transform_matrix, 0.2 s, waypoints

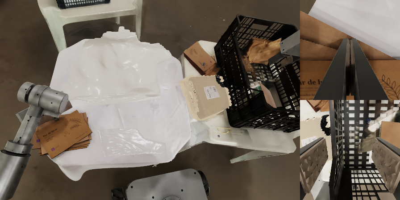R 487 -379 307, 20 -5 -98, -22 -97 1, 50. L 468 513 30, 16 9 -98, 48 -88 0, 0. Camera 176 295 725, 41 -24 -88, -19 -96 18
right matrix: 0.954 -0.223 0.198 0.487 -0.217 -0.975 -0.052 -0.379 0.205 0.007 -0.979 0.307; gripper: 0.050
left matrix: 0.865 0.477 0.157 0.468 0.469 -0.879 0.086 0.513 0.179 -0.001 -0.984 0.030; gripper: 0.000

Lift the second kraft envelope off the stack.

right matrix: 0.955 -0.223 0.197 0.487 -0.217 -0.975 -0.053 -0.379 0.204 0.008 -0.979 0.307
left matrix: 0.863 0.480 0.159 0.471 0.471 -0.877 0.091 0.514 0.184 -0.004 -0.983 0.030
